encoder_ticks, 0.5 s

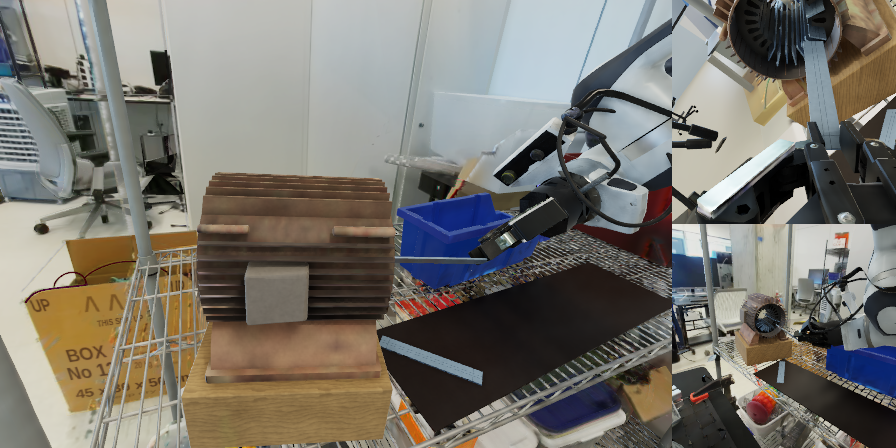R joints -23 51 14 -93 50 97 87, 580 117 163, -23 92 -33, 70 -9 -71, 22. Camera 267 423 365, 87 -27 -42, -26 -96 7
1786,2627,2212,994,2615,3150,3036,22

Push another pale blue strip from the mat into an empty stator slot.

1807,2655,2218,1024,2621,3154,3036,0
